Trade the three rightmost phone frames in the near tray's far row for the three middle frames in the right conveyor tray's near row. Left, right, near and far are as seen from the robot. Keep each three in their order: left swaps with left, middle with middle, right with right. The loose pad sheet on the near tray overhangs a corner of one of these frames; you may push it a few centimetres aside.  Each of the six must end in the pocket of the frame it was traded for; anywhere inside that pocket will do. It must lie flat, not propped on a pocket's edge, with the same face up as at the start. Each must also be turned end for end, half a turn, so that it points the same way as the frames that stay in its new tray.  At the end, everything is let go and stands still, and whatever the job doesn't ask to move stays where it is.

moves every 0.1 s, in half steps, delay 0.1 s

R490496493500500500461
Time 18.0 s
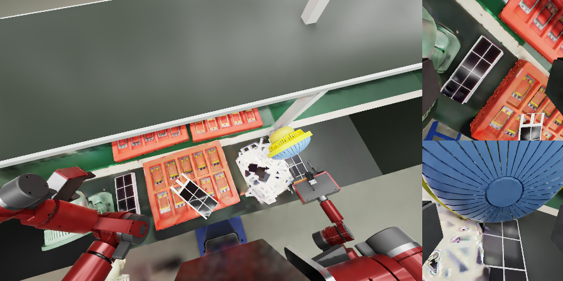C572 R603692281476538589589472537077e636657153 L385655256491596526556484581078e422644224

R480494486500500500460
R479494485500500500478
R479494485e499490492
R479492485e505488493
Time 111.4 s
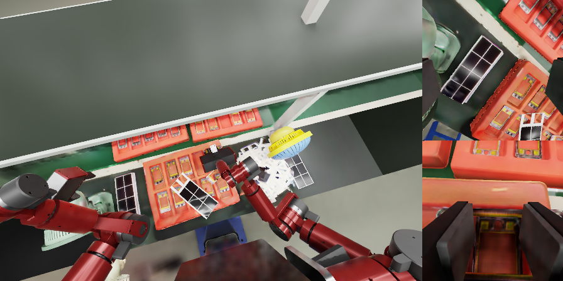C572 R501705303478577559594500534031e567670221 L385655256491596526556484581078e422644224

R502500501500500500506
R502500501500500500506
R502500501500500500506
R502500501500500500506
R500500500500500500506
R500500500500500500506
R500500500500500500506
R502510501500500500506
R503518502500502500506
R504520501498502499506
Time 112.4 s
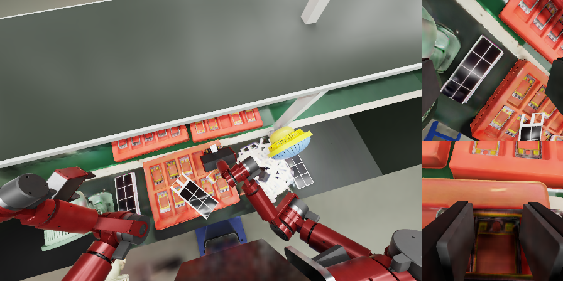C572 R501706304478577559594501534031e567670221 L385655256491596526556484581078e422644224

R503514500498500499506
R502512501500500500506
R502514501500500500506e512508511
R501510498500500500506e511506512
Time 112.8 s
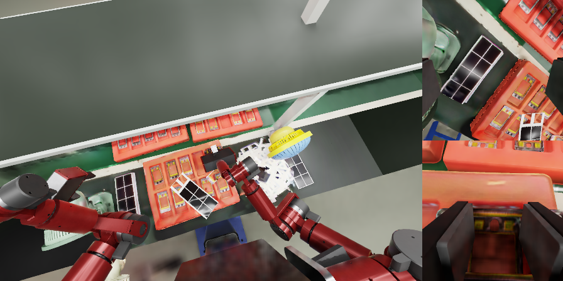C572 R501709304478578559594501534031e568670221 L385655256491596526556484581078e422644224

R502502504501500498496
hold
hold
hold
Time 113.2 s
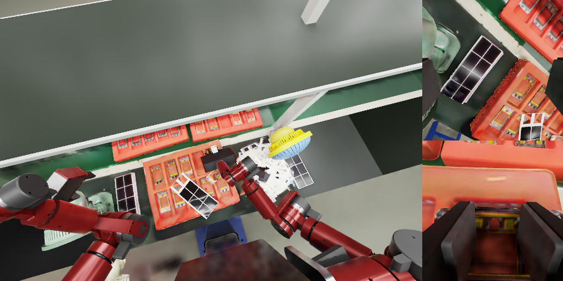C572 R502710304479578559594500534029e569671222 L385655256491596526556484581078e422644224

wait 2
R500494500
R500488500
R498486499
R498488499
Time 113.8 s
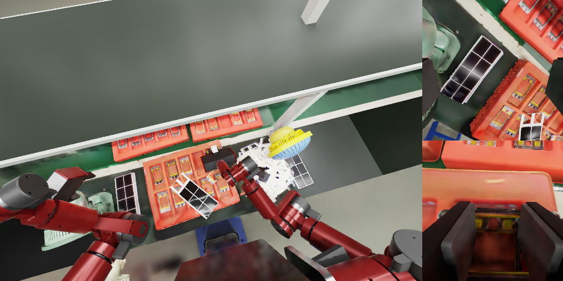C572 R502709304479578559594500534029e569671223 L385655256491596526556484581078e422644224

R499482502502500501525
R499474502502500501525
R500478500500500500509e501498516
R500490500e504500515
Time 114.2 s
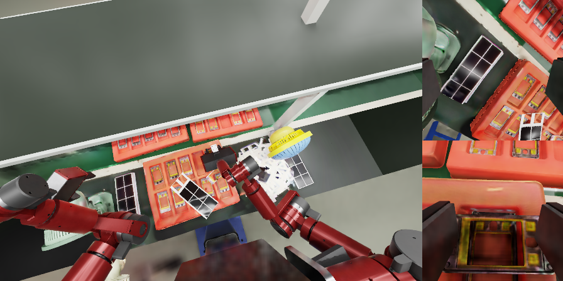C572 R502705303479578559594500534054e568670223 L385655256491596526556484581078e422644224

R500496503
hold
hold
R501500496e504504498
R504498481500492500500e515512493
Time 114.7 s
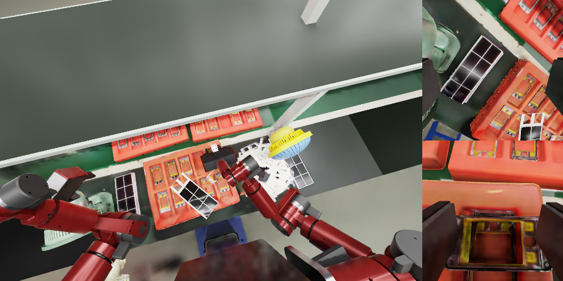C572 R502704303479578559594500534054e570671224 L385655256491596526556484581078e422644224

R509496460499482502500e529524483
R511494439499476502500e540532474
R509494421500470500500e545534470
R507494410501466498500e549532468
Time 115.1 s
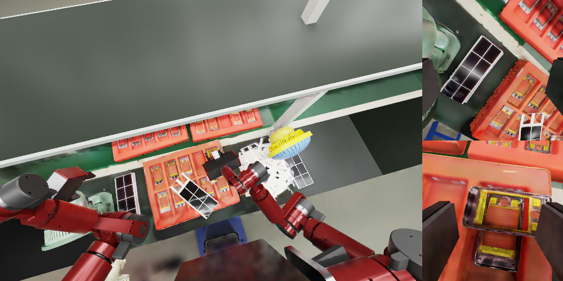C572 R503702292469578555588501548054e576676220 L385655256491596526556484581078e422644224

R508494408501466498500e546528469
R506494421500470500500e538520473
R505498450500482500500e524512483
R503500482e510504492
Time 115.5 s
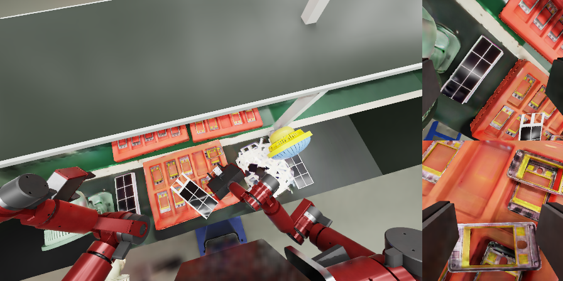C572 R503700275457577547574500567054e584681215 L385655256491596526556484581078e422644224

hold
hold
hold
hold
R500512500500500500467
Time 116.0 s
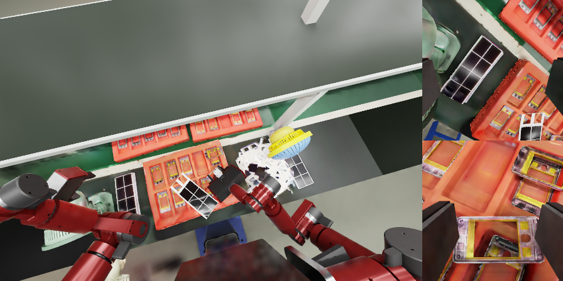C572 R504700274457577546573500568054e585681214 L385655256491596526556484581078e422644224

R500524500500498500467
R503528500500498500484
R503522500
R503520500
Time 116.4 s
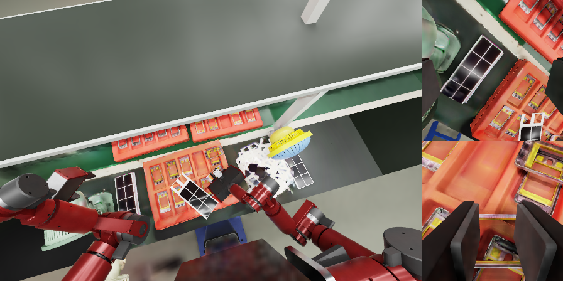C572 R504704274456577546572500569023e587682213 L385655256491596526556484581078e422644224

R501520498
R501518498
R500516500
R500510500
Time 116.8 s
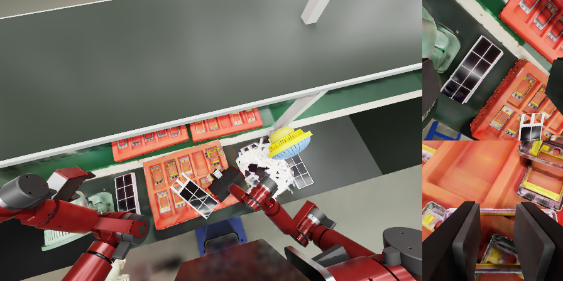C572 R504708274456577546572500569023e589683212 L385655256491596526556484581078e422644224

R501508498
R500510500
R502508501498500499506
R502506501498500499506
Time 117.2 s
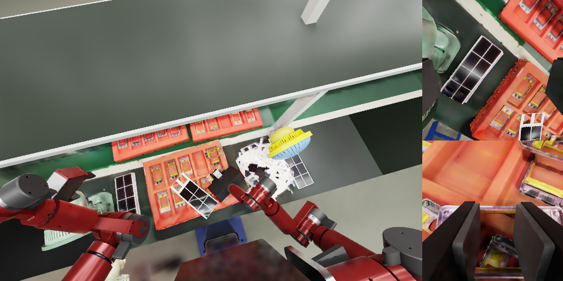C572 R504710273456577546572500569024e589683212 L385655256491596526556484581078e422644224

R500502500500500500512
R500502500500500500511
R500490500500500500506
R500476500500500500506
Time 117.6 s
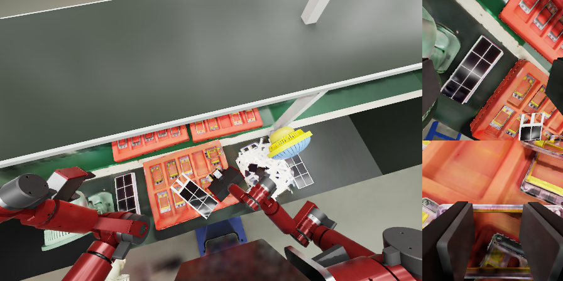C572 R504710273456578545572500569031e589683212 L385655256491596526556484581078e422644224

R499470502502500501506
R499472502502500501506
R500486500500500500506
R499496502500500500506
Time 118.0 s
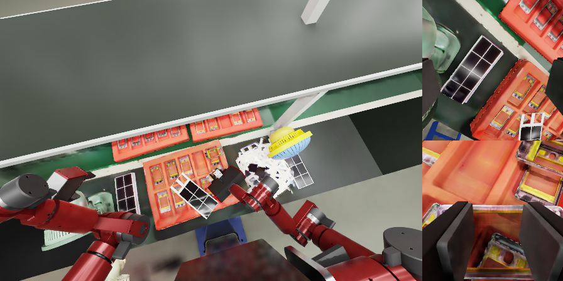C572 R504705273456578545572500569031e588682213 L385655256491596526556484581078e422644224

R499498502500500500506
R500500500500500500506
R500500500500500500506
R493500503500488500506
R485500507500476500506
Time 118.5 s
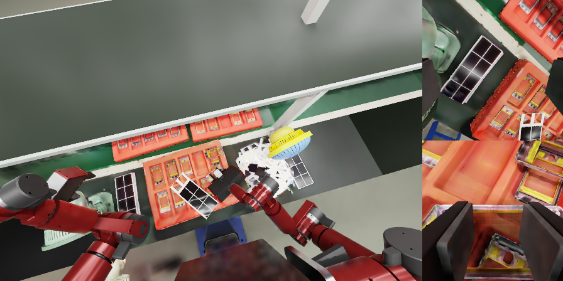C572 R503705273455578544571500571031e588682214 L385655256491596526556484581078e422644224

R486500512500470500506
R485500514500466500506
R486502517501466498506
R484502516503468500506
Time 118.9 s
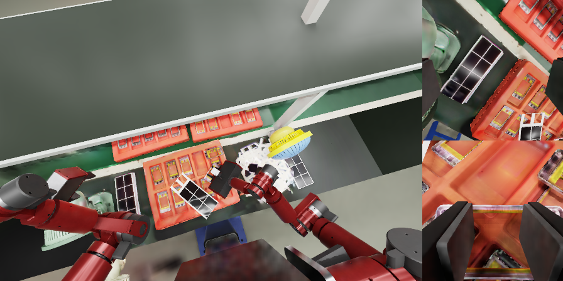C572 R500705275446578532551500586032e590682222 L385655256491596526556484581078e422644224

R484500516502468501506
R485500514500466500506
R485500514500466500506
R484500516500466500506
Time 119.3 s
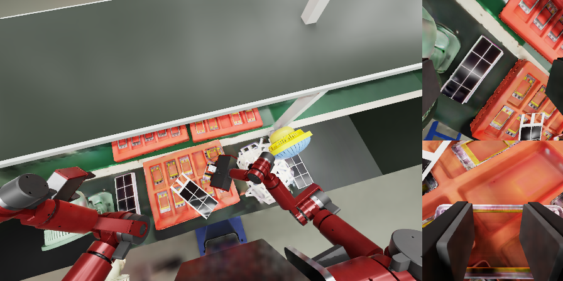C572 R496705277439577516525500597032e590679233 L385655256491596526556484581078e422644224

R483500517500470500506
R482500515500474500506
R486500510500480500506
R486498510500484500506
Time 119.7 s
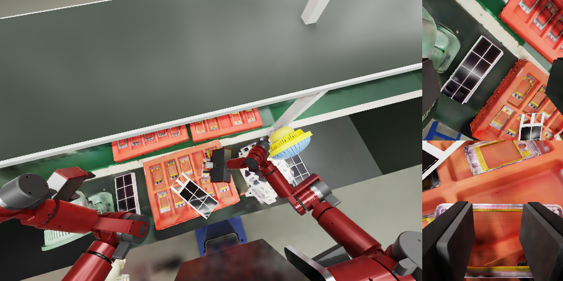C572 R492706280436577502503500600031e588675241 L385655256491596526556484581078e422644224

R486500510500484500506
R486498510500486500506
R489498509500488500506
R490498508500488500506
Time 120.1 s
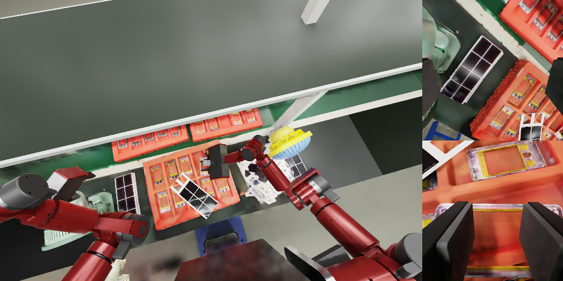C572 R489706281437577495491500600031e586671246 L385655256491596526556484581078e422644224

R493500503500494500506
R493500503500494500506
R492500504500492500506
R491498506500492500506
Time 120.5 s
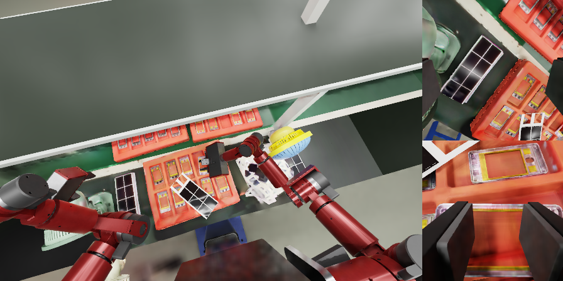C572 R488706282437577490485500599031e583668249 L385655256491596526556484581078e422644224

R492498504500492500506
R495498504500494500506
R495500504500494500506
R493500503500494500506
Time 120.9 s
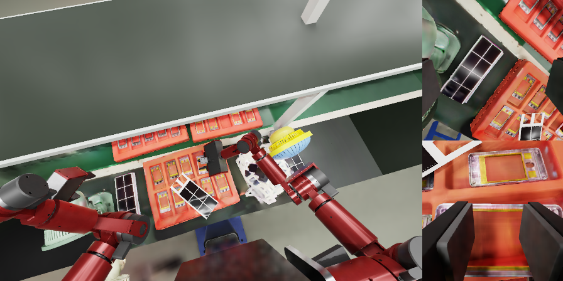C572 R487706283438577487479500598031e581666251 L385655256491596526556484581078e422644224

R493498503500494500506
R495498504500496500506
R496498502500496500506
R496500502500496500506
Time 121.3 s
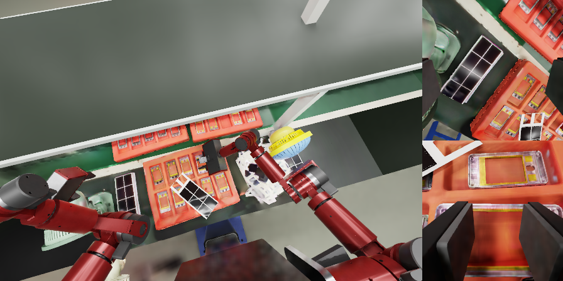C572 R486706284439578485475500597031e580664252 L385655256491596526556484581078e422644224

R496500502500496500506
R496498502500496500506e485492497
R496498502500496500506e483490496
R494498498497496500506
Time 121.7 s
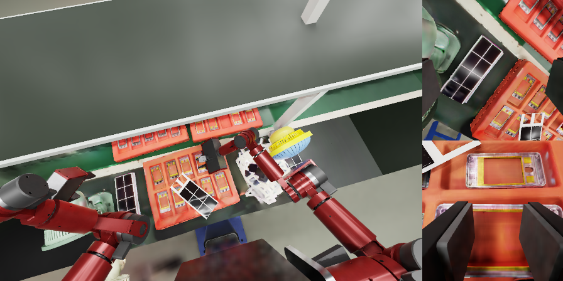C572 R485706285439578483472499596031e578662253 L385655256491596526556484581078e422644224

R496500502500496500506
R495500504500496500506
R496500502500496500506
R497498500500498500506
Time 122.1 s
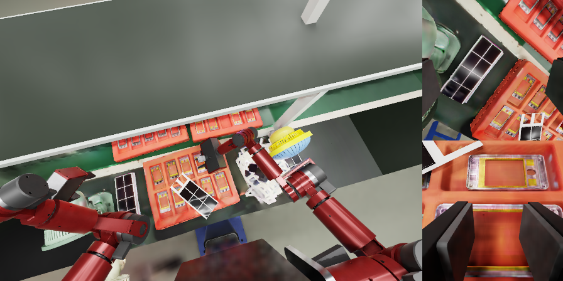C572 R484706285440578480469500595031e576660254 L385655256491596526556484581078e422644224

R497498500500500500506
R498498499500500500506
R500500500500500500506
R500500500500500500506
R502512501500500500506
R499524504500500500506
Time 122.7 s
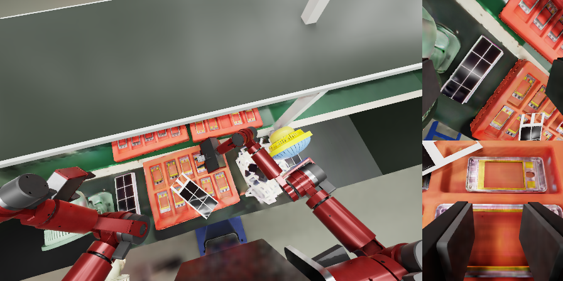C572 R484706285440578480469500595031e576659254 L385655256491596526556484581078e422644224

R500524503497500500506
R500520500499500502506
R500520500500500500506
R501514498498500499506
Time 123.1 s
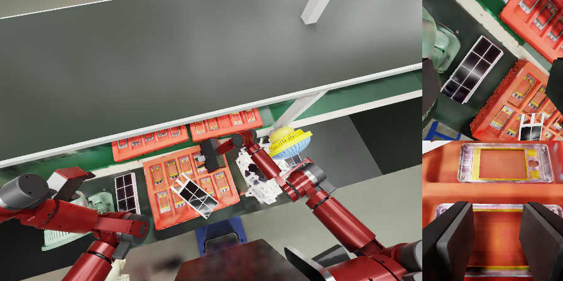C572 R484711286440577480469500595031e575659254 L385655256491596526556484581078e422644224

R500508500500500500506
R500510500500498500506
R500508497500498500496
hold
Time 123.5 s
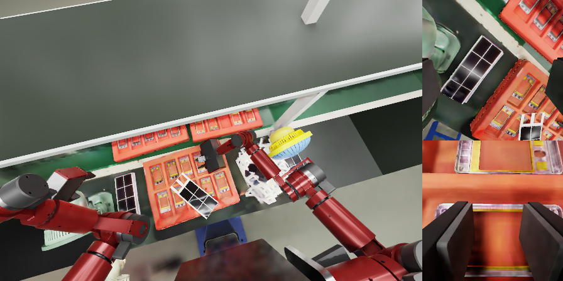C572 R484714286440577479468500595031e575659254 L385655256491596526556484581078e422644224

hold
hold
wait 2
R500494500
R500488500
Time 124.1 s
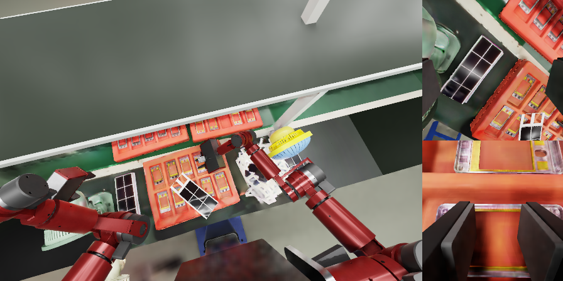C572 R484714285440577479468500595029e575659254 L385655256491596526556484581078e422644224

R502480501
R500476503
R500474503500502500509e493498495
R499472502500500500509e492498494
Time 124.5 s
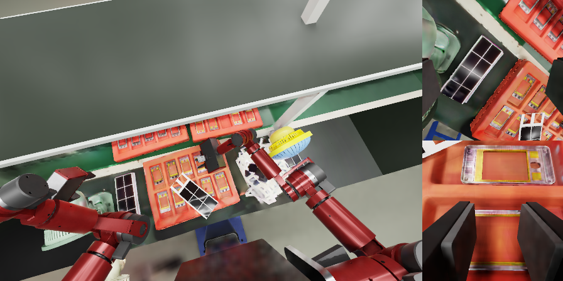C572 R484709286440577480468500595032e575659254 L385655256491596526556484581078e422644224

R497472498
R499484502
R499496502
hold
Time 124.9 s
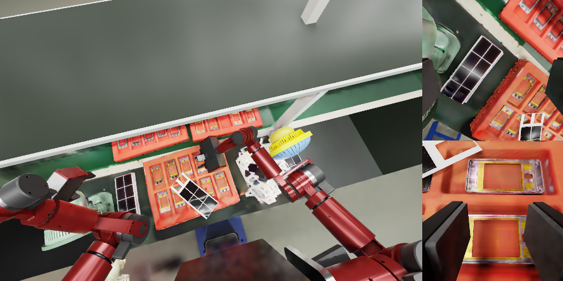C572 R484705285440577479468501595038e575658254 L385655256491596526556484581078e422644224

hold
R524498522e514498512
R576486565498492503500e539488542
R610472594497488508500e559474563
R589470579499494509500e549480549
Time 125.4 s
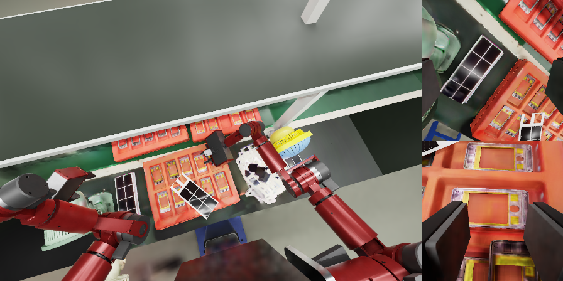C572 R494703294440576475463501593038e579657259 L385655256491596526556484581078e422644224

R540486537e523492519
R507496507
hold
hold
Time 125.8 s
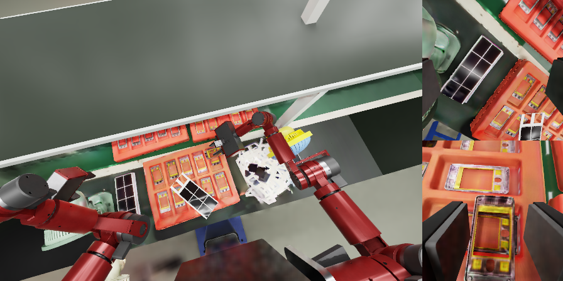C572 R502700301438574474461500592038e584654264 L385655256491596526556484581078e422644224

hold
R503512500500500500475
R504524498501500498475
R503526495501500498491
R502520494
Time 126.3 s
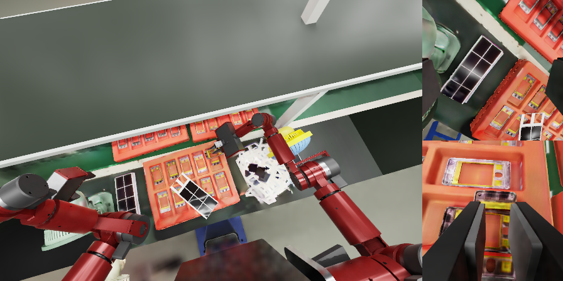C572 R503703301438574474462500592015e584655263 L385655256491596526556484581078e422644224

R502520497
R501520498
R501520498
R501518498
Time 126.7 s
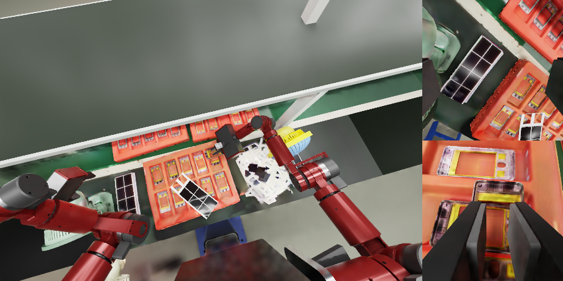C572 R503707300438574475462500592015e585656263 L385655256491596526556484581078e422644224

R500512497
R498510499
R500508500500500500504
hold
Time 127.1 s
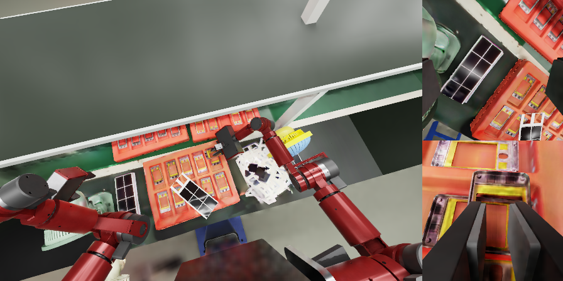C572 R503710300438574475462500592016e584656262 L385655256491596526556484581078e422644224

R500502500500500500511
R500502500499500502510
R500488500500500500507
R500476500500500500507
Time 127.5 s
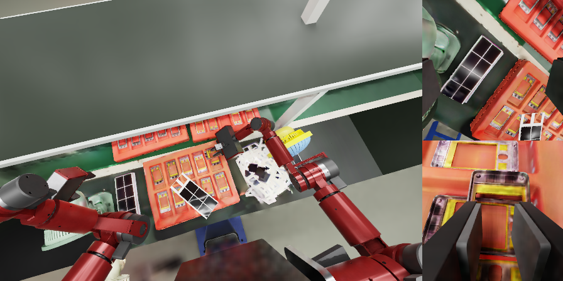C572 R503710300438574474462500592020e584656262 L385655256491596526556484581078e422644224

R500480500500500500507
R500480500500500500507e492498494
R499474502500500500507e489496495
R496482499499500502507
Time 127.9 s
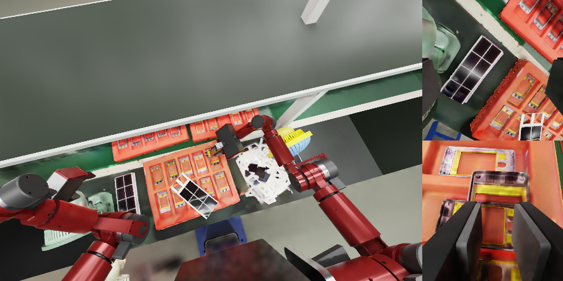C572 R504705300438575474462500592020e584656262 L385655256491596526556484581078e422644224

R498496499500500500507
R500498500500500500507
R500500500500500500507
R500500500500500500507
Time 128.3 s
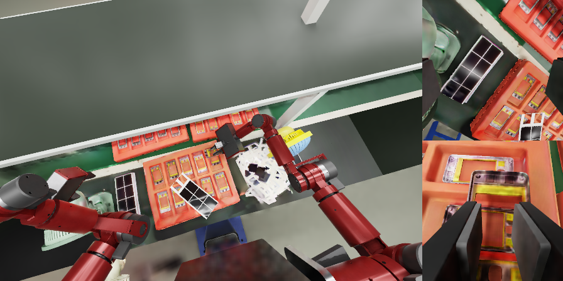C572 R503704300438574474462500592020e583656262 L385655256491596526556484581078e422644224

R498500503500504500507e500502497
R493504517501514496507e498502496
R488504531502524494507e495502497
R484502545502534494507e493502495
R481500555500542493507e492502494
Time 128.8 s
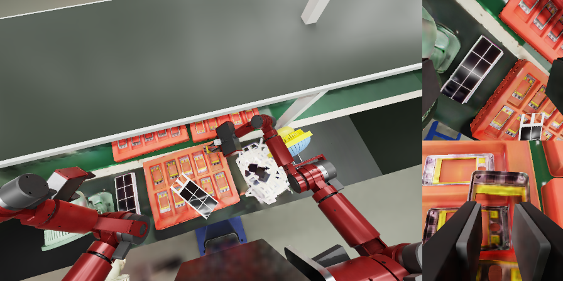C572 R501704306438576484476501597020e583656261 L385655256491596526556484581078e422644224

R482494561501546496507e490500493
R480488564503548500507e491504491
R482484561502548504507e492504490
R486480556503542507507e492504490
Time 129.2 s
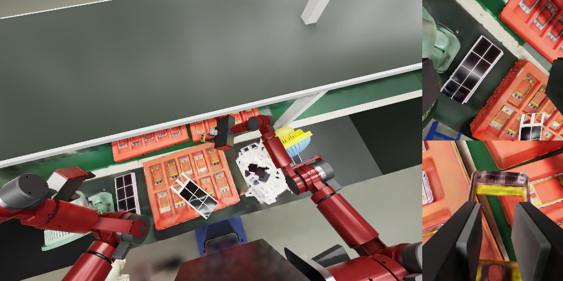C572 R497703320438578508514500599020e581656260 L385655256491596526556484581078e422644224

R488478545503534507507e493502493
R490480532503526507507e495502494
R493488520502516504507e498502496
R498498506499504502507e498500499
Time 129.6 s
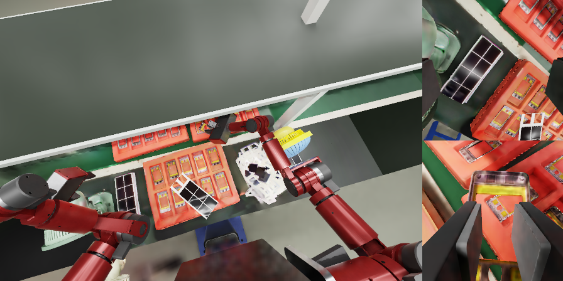C572 R495699329438574525538500593020e579657258 L385655256491596526556484581078e422644224

R500500500500500500507
R498498499500500500507
R498500499500500500507
R500500500500500500507
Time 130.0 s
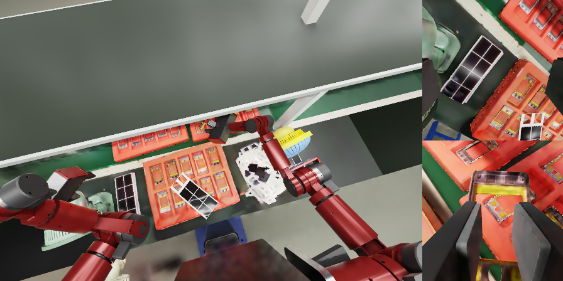C572 R495698330438574526538500592020e579657258 L385655256491596526556484581078e422644224

R500500500500500500507
R502502504500502500507e500500500
R509510511497510498507e500500500
R518522520496520495507e498500499
R524528529496528495507e497500498
R532534535495534494507e496498499
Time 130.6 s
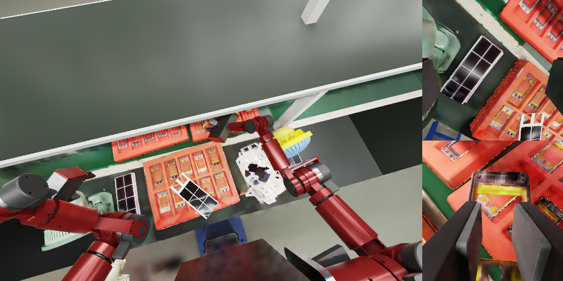C572 R498702333443576531549501587020e579657258 L385655256491596526556484581078e422644224

R537538538495538494507e496496499
R540536540496540495507e496496499
R542532541500542497507e496496499
R542528541501542498507e496498499
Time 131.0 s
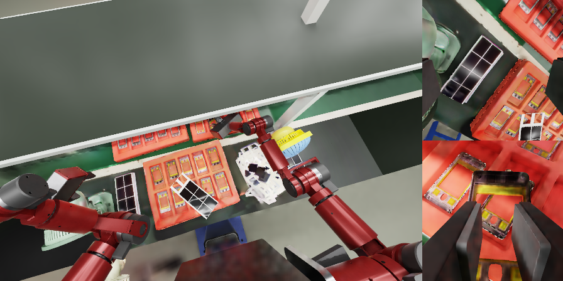C572 R506710343458579544574501568020e578656258 L385655256491596526556484581078e422644224

R540526537504538498507e496496499
R536518535507534500507e494498498
R533514530506530502507e495500497
R526512523507526505507e497498498
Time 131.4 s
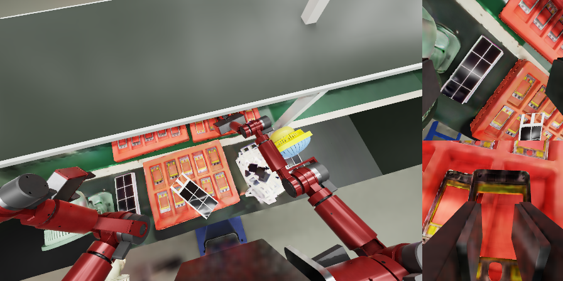C572 R515715351473577557590499543020e577656258 L385655256491596526556484581078e422644224

R521506519507520505507e497500498
R514506512503514502507e498498499
R505502506502508501507e499498502
R502498504502502501507e500500500
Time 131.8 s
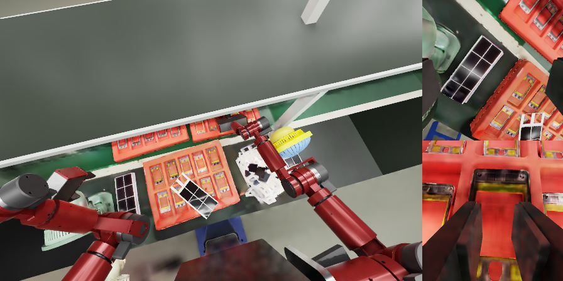C572 R519716355480575563595500530020e576655257 L385655256491596526556484581078e422644224

R502500501502500501507
R501502498500500500507
R500502500500500500507
R500500500500500500507
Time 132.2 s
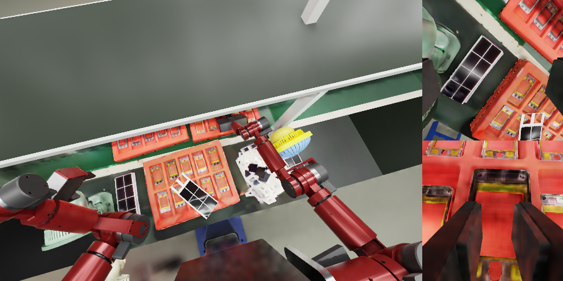C572 R520716355480574564595500530020e576656257 L385655256491596526556484581078e422644224

R500500500500500500507
R499500502500500500507
R500500500500500500507
R500498500500500500507
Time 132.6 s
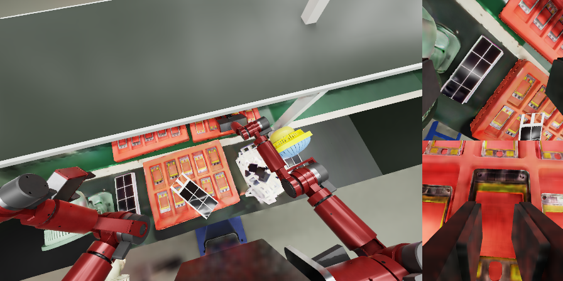C572 R520716355480574564596500530020e576655257 L385655256491596526556484581078e422644224

R500502500500500500507
R500500500500500500507
R500500500500500500507
R500500500500500500507
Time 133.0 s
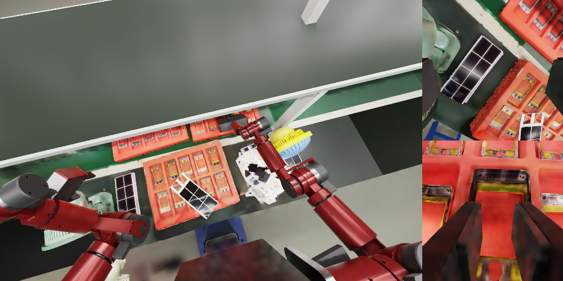C572 R520716355480574564596500530020e576655257 L385655256491596526556484581078e422644224

R500500500498500499507
R500500500500500500507
R500498500500500500507
R500502500500500500507
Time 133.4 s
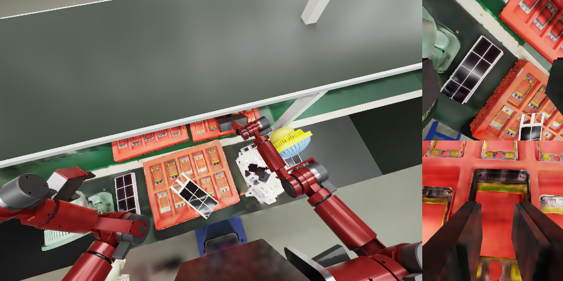C572 R520716355480574564596500530020e576655257 L385655256491596526556484581078e422644224

R500500500500500500507
R501500498500500500507
R500500500500500500507
R500502500500500500507
